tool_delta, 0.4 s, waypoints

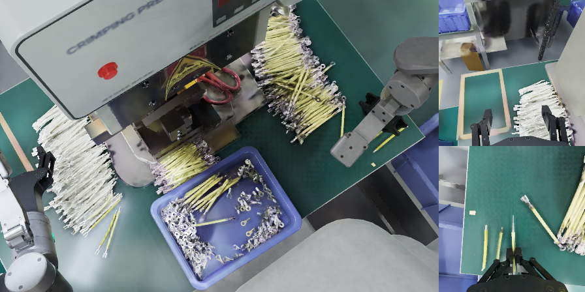R 286 1056 290, 0 100 0, -75 -1 67, 4. L -319 923 187, -35 55 76, 90 -2 43, 72. Camera 1070, 0 97 23, 100 0 0

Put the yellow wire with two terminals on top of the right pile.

R499498503500500500515
